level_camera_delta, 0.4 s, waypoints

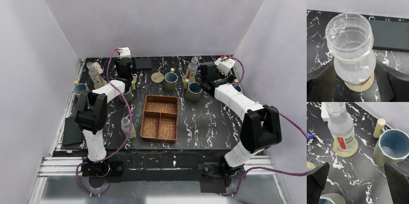R 355 672 540, 68 35 65, 69 -1 -72, 90. L -169 705 663, -18 29 94, 98 1 19, 59. Camera 853, -1 86 50, 100 1 0

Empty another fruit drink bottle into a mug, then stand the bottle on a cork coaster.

R500500500500500500501 L500516500500499500459
